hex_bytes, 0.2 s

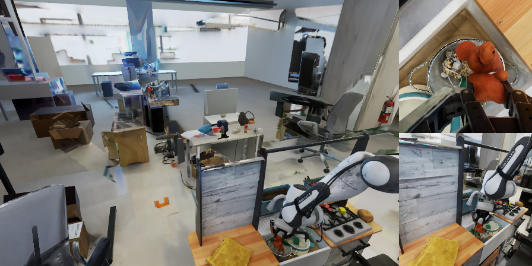R 425 943 706, -16 99 -5, -89 -13 44, 36. Camera 972, 0 41 91, 100 0 0

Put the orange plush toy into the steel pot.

7F47F682B800800800FFF
